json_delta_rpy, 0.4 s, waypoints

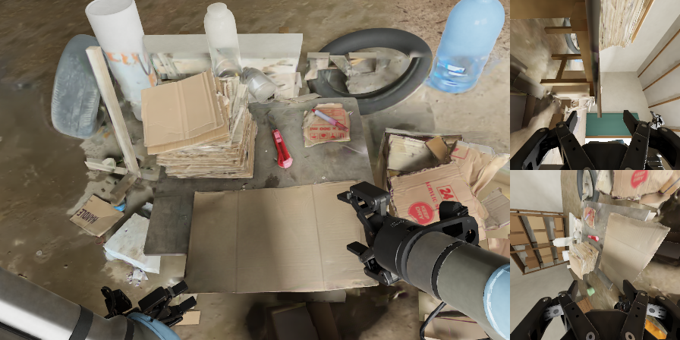R 354 -61 290, 66 49 -57, -55 -20 -81, 88. L 331 266 2, 61 -79 0, 0 0 100, 87. Camera 0 6 864, 62 13 -77, 8 -99 -10

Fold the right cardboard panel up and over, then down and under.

{"right": {"position": {"x": -0.1, "y": 0.0, "z": -0.1}, "rotation": {"roll": -0.1, "pitch": 0.0, "yaw": 0.0}}, "left": {"position": {"x": -13.7, "y": 18.4, "z": 1.6}, "rotation": {"roll": 0.1, "pitch": -0.1, "yaw": -0.1}, "grip": 1.00}}
